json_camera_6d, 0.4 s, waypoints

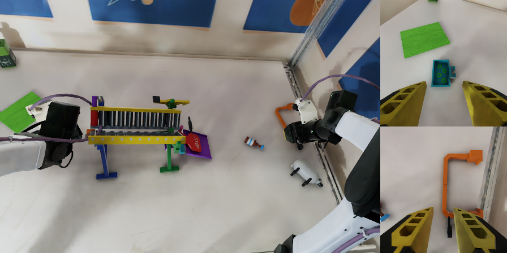R 344 20 827, -18 8 98, 96 -20 20, 34. L -391 14 730, -48 -17 86, 82 -43 37, 62. Camera 699, 12 -53 -84
{"right": {"position": [0.344, 0.020, 0.827], "rotation": [-0.212, -0.976, 0.042, 0.960, -0.200, 0.197], "gripper": 0.034}, "left": {"position": [-0.391, 0.014, 0.730], "rotation": [-0.308, -0.884, -0.353, 0.819, -0.435, 0.374], "gripper": 0.062}}

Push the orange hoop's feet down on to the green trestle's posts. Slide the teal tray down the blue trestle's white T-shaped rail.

{"right": {"position": [0.343, 0.017, 0.844], "rotation": [-0.213, -0.977, 0.031, 0.960, -0.203, 0.194], "gripper": 0.035}, "left": {"position": [-0.402, 0.024, 0.746], "rotation": [-0.304, -0.896, -0.323, 0.820, -0.419, 0.390], "gripper": 0.062}}
